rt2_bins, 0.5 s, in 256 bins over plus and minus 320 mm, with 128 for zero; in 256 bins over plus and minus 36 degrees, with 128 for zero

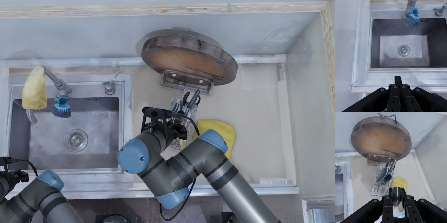R 355 16 426, 45 -36 -82, -23 -93 28, 20. L 233 569 227, 34 0 -94, 0 -100 0, 0. Camera 109 41 1594, 24 0 -97, -2 -100 0

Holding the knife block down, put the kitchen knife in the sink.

0 127 130 126 129 126 129 255 128 128 128 128 128 128 255
